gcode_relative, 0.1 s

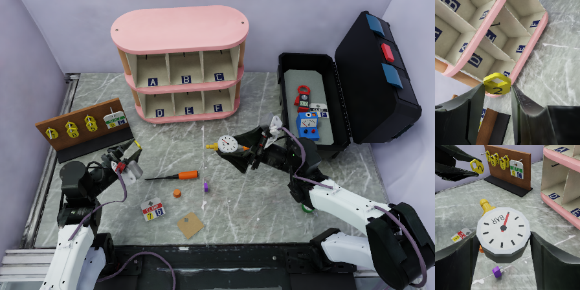R 253 -40 237, 40 91 8, 91 -39 -11, 54. L 269 215 210, 74 -67 -3, -51 -53 -68, 27. Camera -185 13 961, 52 -3 -85, -2 -100 2

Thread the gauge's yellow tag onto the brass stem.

T1 G91 G1 X0.0 Y0.0 Z0.0 A0.0 B0.0 C0.0 S13.3
T2 G91 G1 X-1.9 Y-19.7 Z5.0 A3.4 B-0.9 C-5.5 S0.0
